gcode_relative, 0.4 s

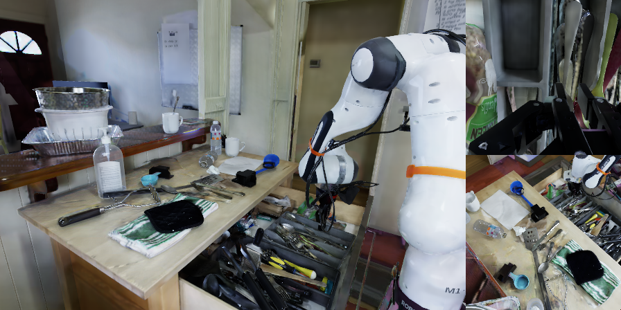R 352 -288 -104, -1 0 -100, -12 99 0, 20. Camera 15 626 464, 64 -71 -30, -74 -67 2

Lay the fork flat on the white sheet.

G91 G1 X51.7 Y36.8 Z68.8 A0.0 B0.0 C0.0 S20.2
